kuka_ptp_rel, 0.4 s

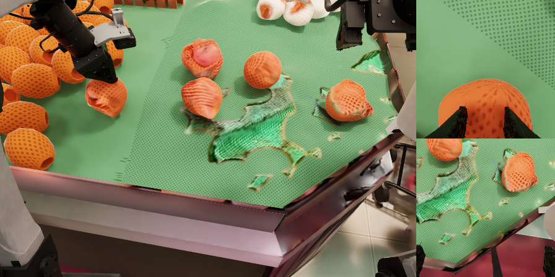R joints 15 77 100 -84 7 14, 277 -221 311, 49 1 -87, -2 -100 -2, 94. L joints 1 114 102 -66 15 64, 426 241 131, 19 -25 -95, -90 -44 -6, 32. Camera -84 -8 559, 61 4 -79, 3 -100 -3

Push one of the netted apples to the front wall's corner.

L: PTP_REL {A1 2.29, A2 -1.08, A3 2.70, A4 -4.55, A5 0.82, A6 2.30}
L: GRIP(31.9)
